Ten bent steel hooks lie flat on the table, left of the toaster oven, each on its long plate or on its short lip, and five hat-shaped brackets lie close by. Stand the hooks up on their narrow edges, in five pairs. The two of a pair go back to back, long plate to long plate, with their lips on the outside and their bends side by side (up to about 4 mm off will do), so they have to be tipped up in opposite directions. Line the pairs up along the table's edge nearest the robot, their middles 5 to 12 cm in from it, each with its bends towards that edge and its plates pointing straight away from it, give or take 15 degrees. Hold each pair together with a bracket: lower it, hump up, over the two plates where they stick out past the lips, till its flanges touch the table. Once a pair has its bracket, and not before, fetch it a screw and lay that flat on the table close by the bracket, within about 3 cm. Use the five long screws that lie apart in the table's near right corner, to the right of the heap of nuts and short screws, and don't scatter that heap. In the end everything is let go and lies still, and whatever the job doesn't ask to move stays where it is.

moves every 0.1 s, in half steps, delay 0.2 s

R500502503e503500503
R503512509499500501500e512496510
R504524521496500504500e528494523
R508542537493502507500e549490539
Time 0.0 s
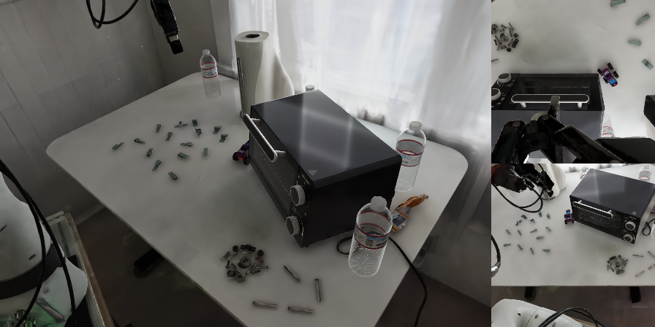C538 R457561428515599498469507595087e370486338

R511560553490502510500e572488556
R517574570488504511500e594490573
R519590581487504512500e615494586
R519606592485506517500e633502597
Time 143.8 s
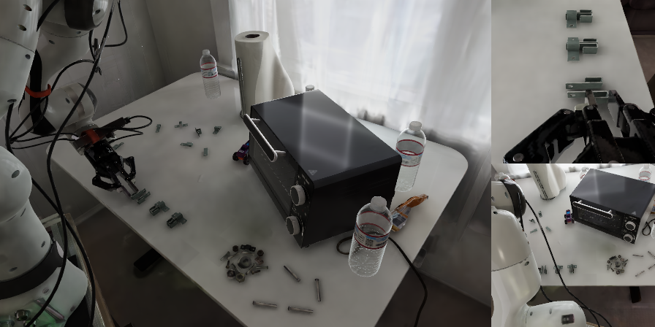C538 R405656422561558446434500425020e410519404

R496496504
R496498501
hold
hold
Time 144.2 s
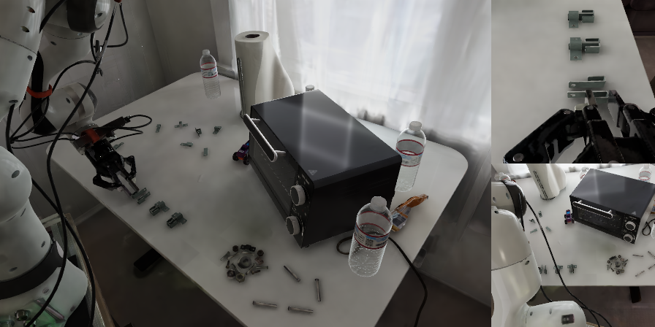C538 R405656423561558446434500425020e411520405

hold
hold
hold
hold
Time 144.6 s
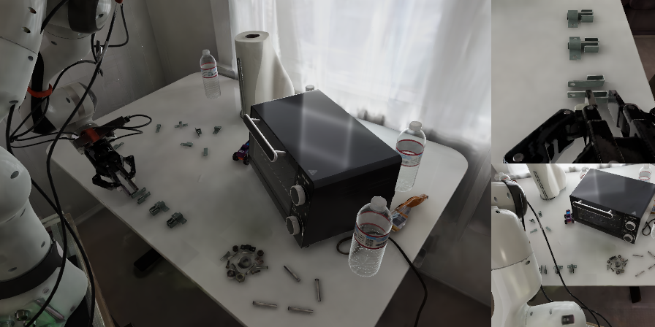C538 R405656423561558446433500425020e411520405

hold
R506502494
R510504490
R514506486
R514506486
R513508485500498500490
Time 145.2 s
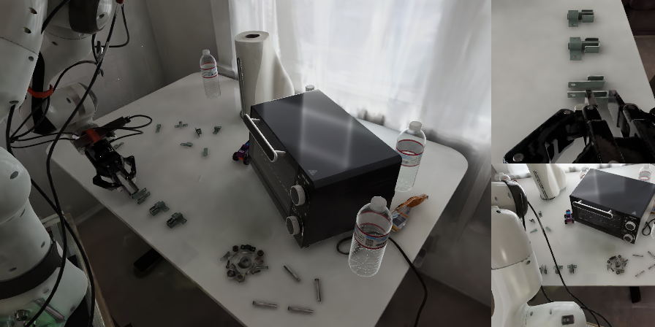C538 R406656422561558446434500425020e411520405

R513510485
R510510488
R509508489
R507508493
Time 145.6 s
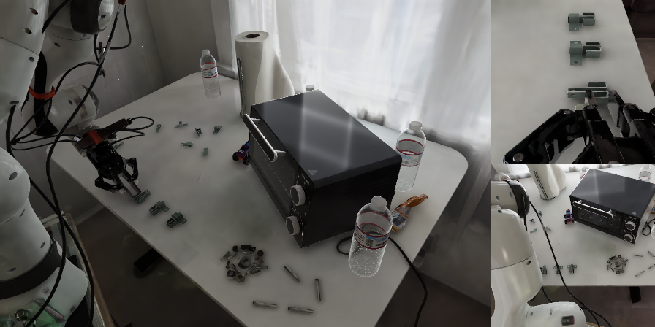C538 R407657421562557446434500425020e412521405

R504508496
R504508496
R503508497
R503508497
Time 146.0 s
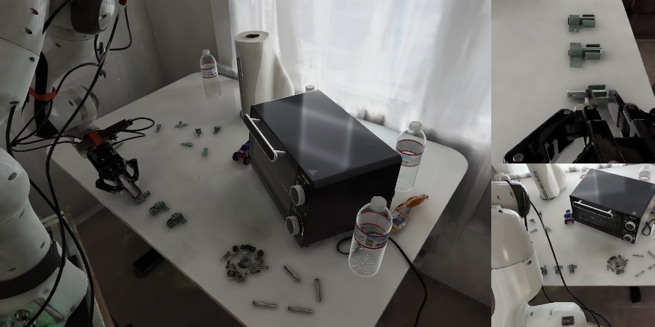C538 R408657420562557446434500424020e413521404

R501508499
R501504499
hold
hold
R500502500500500500526
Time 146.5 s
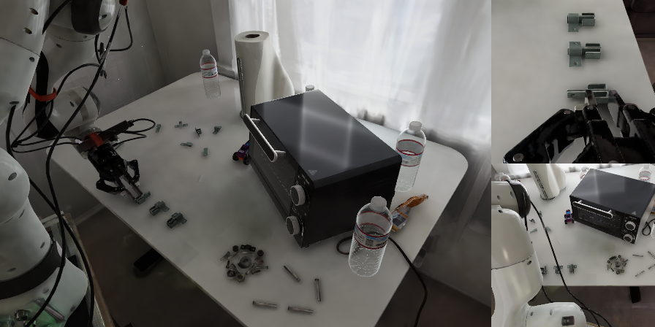C538 R408658420562557446434500425020e413521404

R500502500500500500526
R500502500500500500526
R501498501499498499518
R498494504499498499509
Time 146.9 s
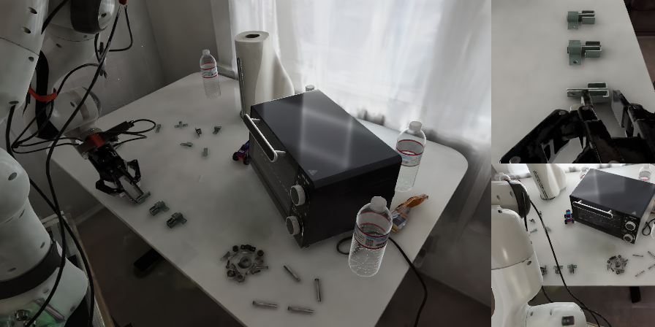C538 R409659419561558446434500425037e413520404

R498494504
R498494504
R500494503
R503494503
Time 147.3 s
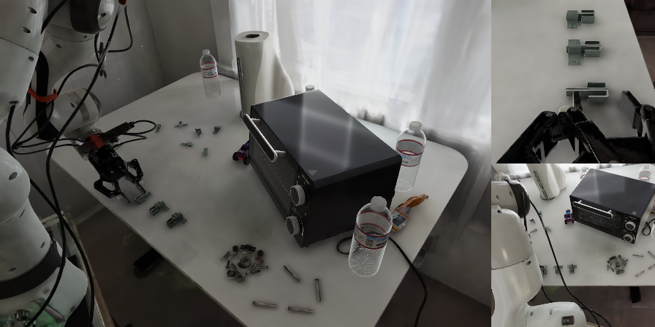C538 R408659419561558446434500425046e413520404

R503494503
R503494503
R503494503
R500492503
R497492503
R491484505
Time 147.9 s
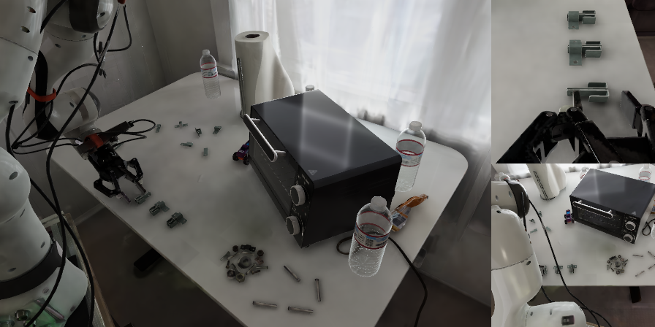C538 R408658420562558447434500425046e412520404

R486478508
R481464524501502501500
R476452536504504504500
R483450558513508507500
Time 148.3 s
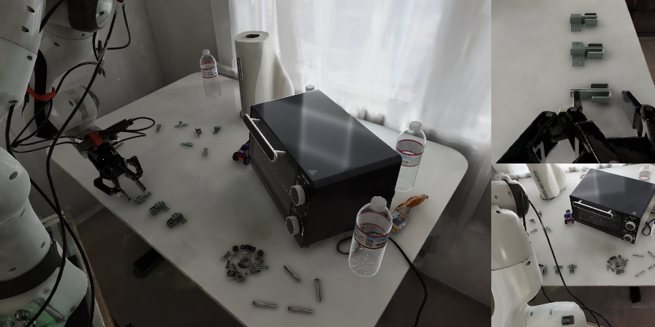C538 R408657421562558447435501424046e412519404

R492454573518510510500
R501460576520512512500
R508474581524514516500
R511486584525516520500
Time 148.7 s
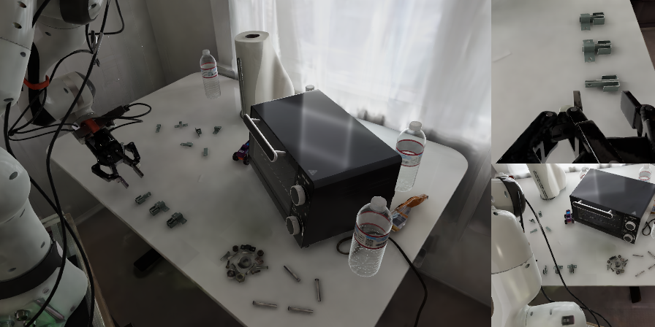C538 R407650430561562451433507426046e410516402

R513494587528518523500
R508500561519514520500
R507502562521514519500
R505502569521516519500
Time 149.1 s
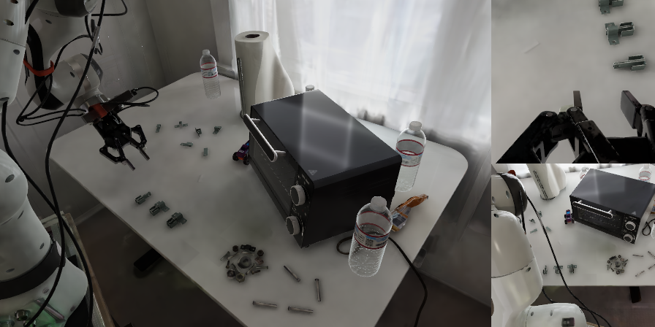C538 R410646445555572457428514432046e412512398

R506502582525518520500
R504502562519514517500
R507504565521516519500
R507508571522518520500
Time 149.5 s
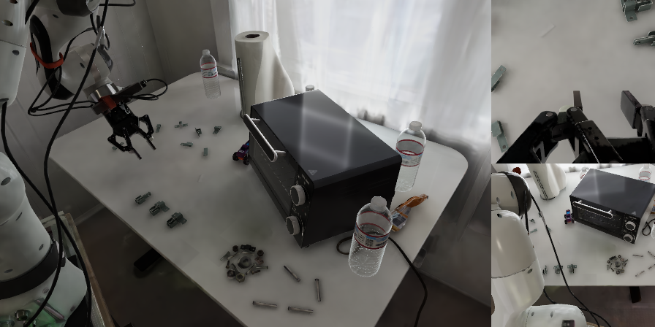C538 R412645454549578462424517437046e414512397

R508508584525520523500
R512512594526522525500
R513516595526524525500e551538507
R513522598526524528500e555546511
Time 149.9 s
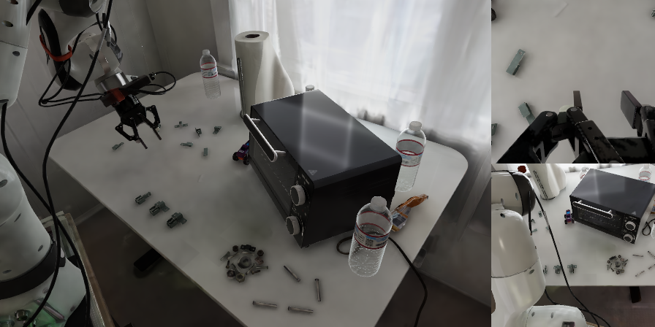C538 R415643467541586470418520446046e416513396

R510530601525526529500
R509532602525526529500
R507534603525528529500
R500530575518522524500
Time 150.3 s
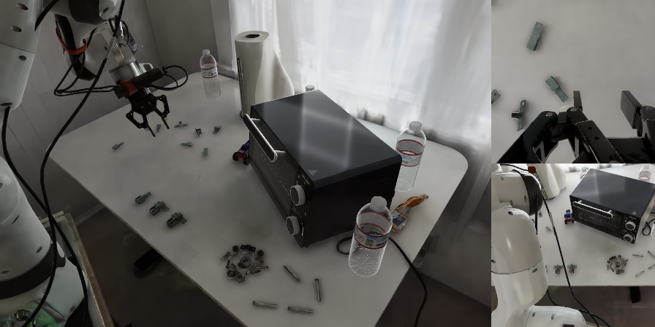C538 R419642479533592477413520454046e420515396

R502532575518522524500
R504532579519524526500
R506532594523528527500
R505530572516524523500
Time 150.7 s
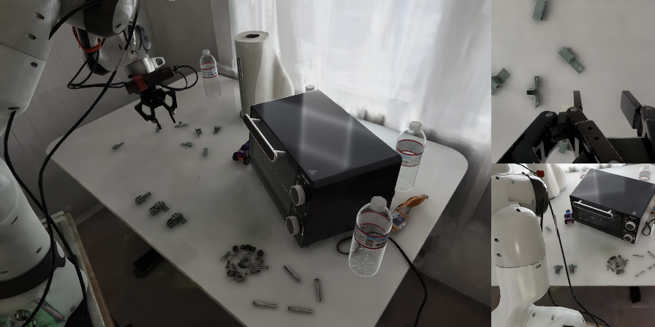C538 R421643491524596484409517463046e424520399

R509538574516524523500
R509544577516524526500
R509546582518524527500
R509544574515524524500
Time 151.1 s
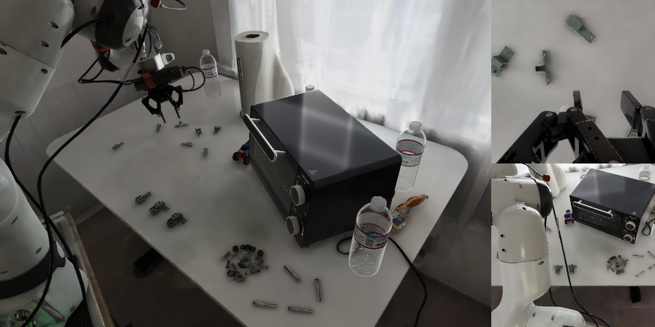C538 R423644502516598491405513472046e426526401

R508550561512520522500
R506550550511518520500
R502550542508514517500
R498544532507512516500
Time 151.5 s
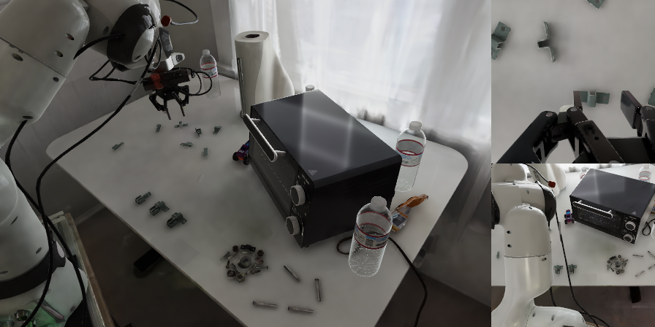C538 R425648511508600497402507480046e429533404

R497538523504510513500
R495534515504508510500
R495534513503506509500
R496536510501506507500
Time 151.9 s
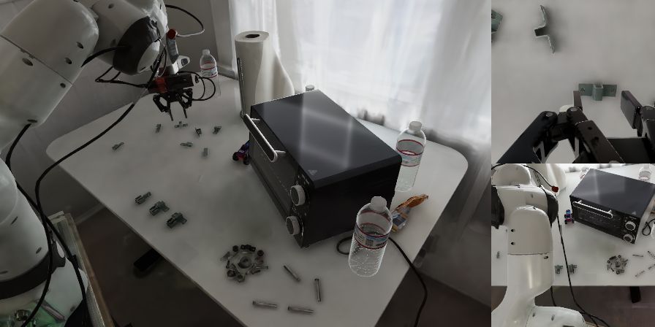C538 R426651515504600500402504483046e430538405

R498536507501506507500
R501538507501506507500
R503540506503506506500
R504536507503506506500
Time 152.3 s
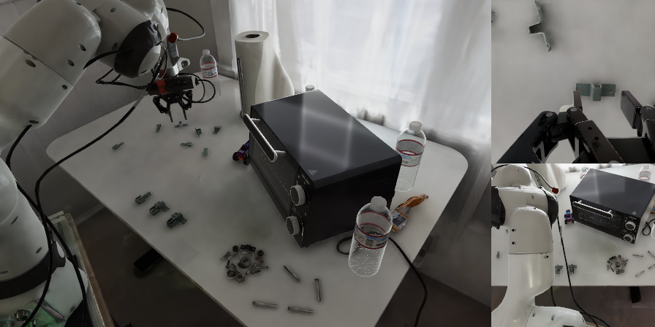C538 R425653515503600500401503483046e430539406

R506532506501506504500
R506526506501506504500
R506524506501506504500
R506522506
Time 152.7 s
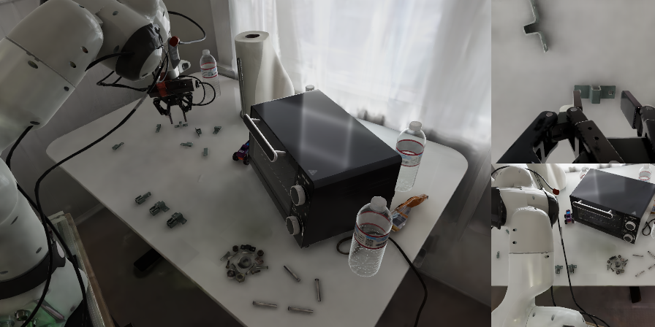C538 R424655515502600500401502483046e430540406

R504524504
R504522504
R503516503
R501508501
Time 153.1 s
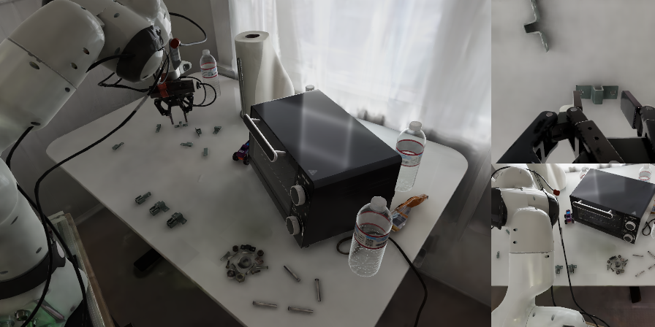C538 R425656516501600500401501484046e431541406

hold
R497496500
R499494499
R499494499
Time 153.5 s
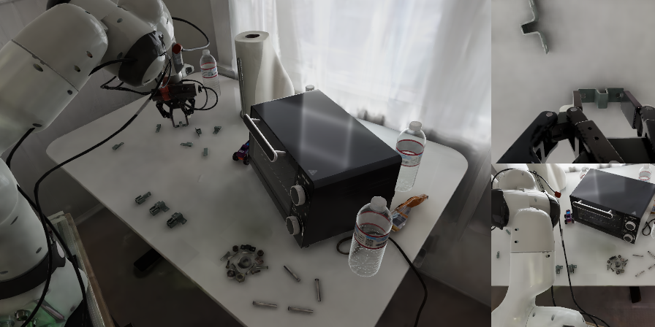C538 R426659516500600501401500486046e431543407

R499496499
R500496497
R500496497
R500496497
R500496497
R500496497
R500496497499498499460
R502498496499498499460
R500498494499498499460
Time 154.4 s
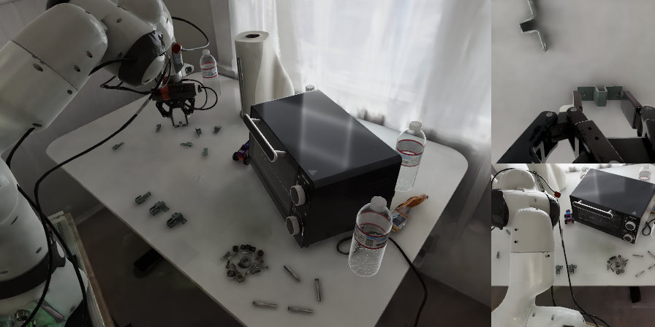C538 R425658516500600501401500486044e431543407

R500500494499500499465
R500500494499500499475
R502500493499500499484
R502500493499500499490
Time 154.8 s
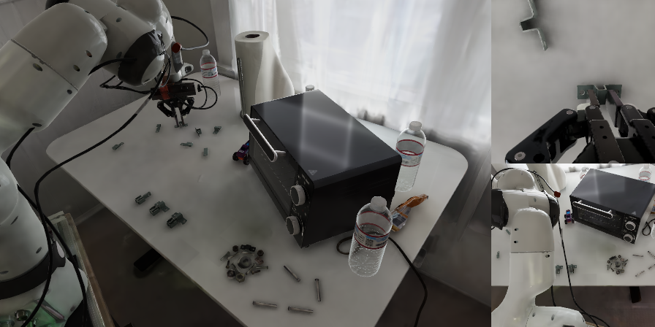C538 R425658517500600501401500486014e431543407

R502500493499500499490
R503500494499500499490
R503500494
R503500497
